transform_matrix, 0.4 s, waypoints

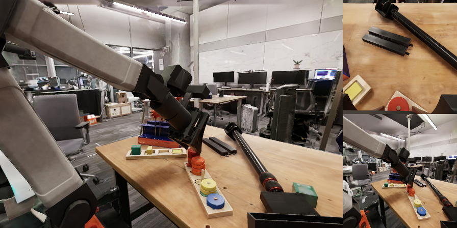R 334 9 69, 75 2 -66, 3 -100 0, 46. Camera -11 -314 276, 63 75 -21, 76 -64 -3
matrix: 0.664 0.025 0.747 0.334 0.016 -1.000 0.019 0.009 0.747 0.000 -0.665 0.069; gripper: 0.046

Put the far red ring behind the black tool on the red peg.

matrix: 0.664 0.032 0.747 0.329 0.024 -0.999 0.021 0.009 0.747 0.003 -0.665 0.091; gripper: 0.047
